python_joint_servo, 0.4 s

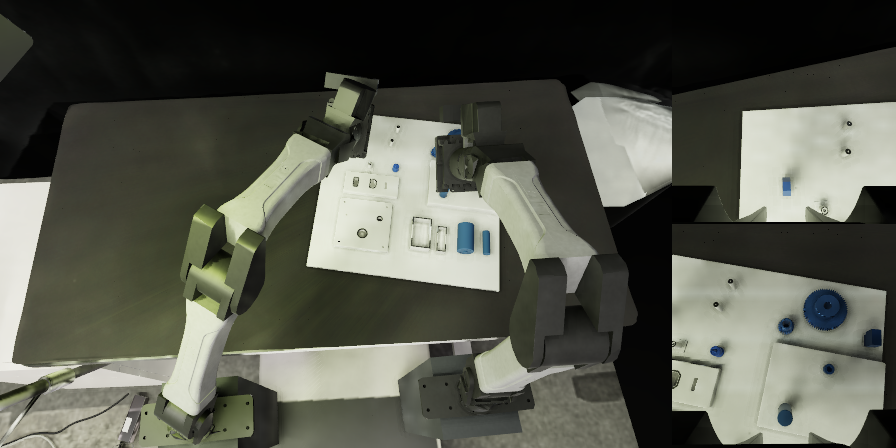R joints -1 95 68 -32 0 0, 379 -260 91, 53 -2 -85, -3 -100 0, 40. L joints -35 134 117 -30 -12 -14, 494 -71 86, 67 -22 -71, -30 -95 1, 33. Camera -20 -8 877, 40 -2 -92, -9 -100 -1
right.servo_j([-0.021, 1.653, 1.192, -0.554, 0.008, 0.008])
right.gripper.move(0.040)
left.servo_j([-0.619, 2.331, 2.039, -0.523, -0.211, -0.237])
left.gripper.move(0.033)

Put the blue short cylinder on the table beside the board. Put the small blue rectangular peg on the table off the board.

right.servo_j([-0.026, 1.671, 1.164, -0.548, 0.002, -0.002])
left.servo_j([-0.617, 2.401, 2.081, -0.545, -0.207, -0.237])
